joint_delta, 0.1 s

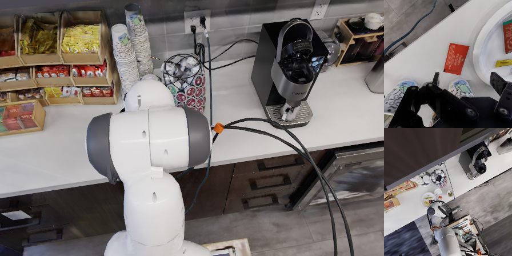R joints -17 11 18 -142 -29 159 57, 508 10 89, 15 -11 -98, 52 85 -1, 84. Camera -147 -64 1078, 58 -6 -81, -12 -99 -1

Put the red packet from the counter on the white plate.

R523519467504453515602501
